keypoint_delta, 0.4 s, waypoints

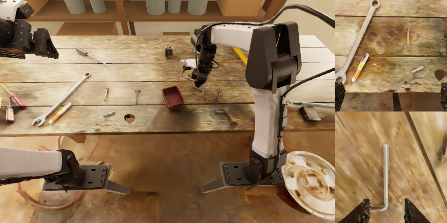R 159 515 494, 0 100 0, 48 0 88, 35. L -358 256 349, 0 89 45, 100 -1 2, 94. Camera 556, 1 84 54, 100 -1 0

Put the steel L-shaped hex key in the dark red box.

R501526497503499502498500494
